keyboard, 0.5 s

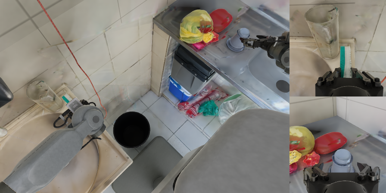R 524 738 631, -14 58 80, 99 1 16, 89. L -320 783 282, -52 73 45, 68 3 74, 25. Camera 871, 0 92 39, 100 0 0

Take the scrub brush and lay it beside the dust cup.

R> a58 r7 s38 i2 q11 x1 L> d7 r6 s8 i1 e9 j9 x25
